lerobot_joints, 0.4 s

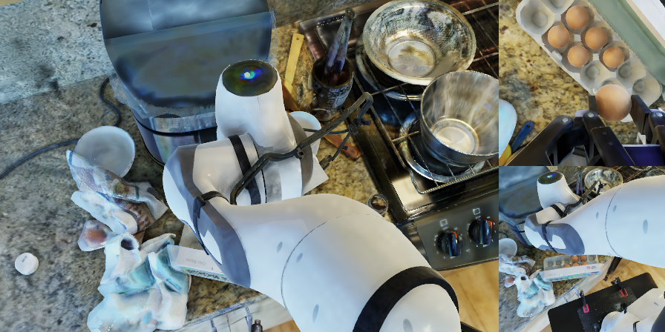R joints 21 -12 -7 -146 0 129 -19, 395 110 183, -9 2 -100, -52 85 7, 36. Camera 57 113 1070, 42 -1 -91, -3 -100 0
{"j1.pos": 21.2, "j2.pos": -12.3, "j3.pos": -7.3, "j4.pos": -146.4, "j5.pos": 0.4, "j6.pos": 129.0, "j7.pos": -18.5, "grip.pos": 42}

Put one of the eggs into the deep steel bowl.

{"j1.pos": 10.2, "j2.pos": 0.5, "j3.pos": -11.8, "j4.pos": -127.7, "j5.pos": 1.7, "j6.pos": 124.7, "j7.pos": -25.9, "grip.pos": 42}
